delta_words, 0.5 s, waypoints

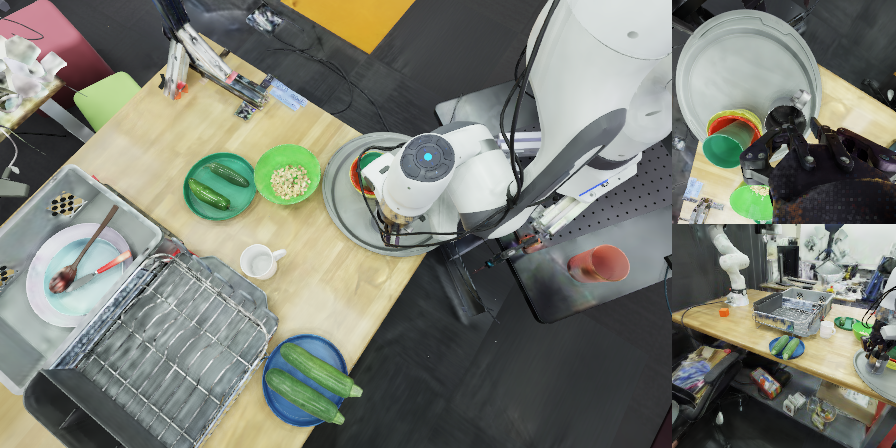R 119 772 221, 1 100 0, -15 0 -99, 33. Camera 854, 0 96 28, 100 0 0

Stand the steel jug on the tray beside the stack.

R right 31 up 87 away 10 tipaway 0 open 43
